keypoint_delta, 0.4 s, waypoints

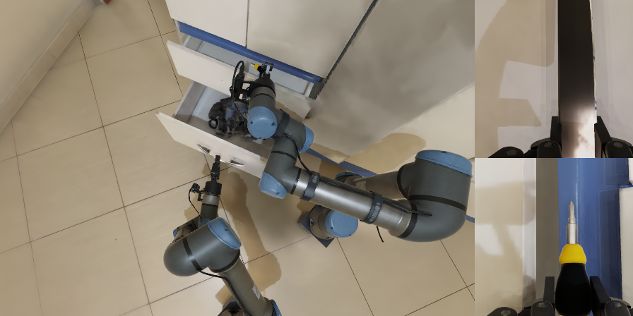R 89 732 504, 9 51 86, 22 -85 48, 27. L -90 1091 290, 13 0 99, 0 -100 0, 23. Camera 1269, 0 97 26, 100 0 0

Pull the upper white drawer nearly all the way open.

R497501495507479512495525486 L500500500500523500500478500
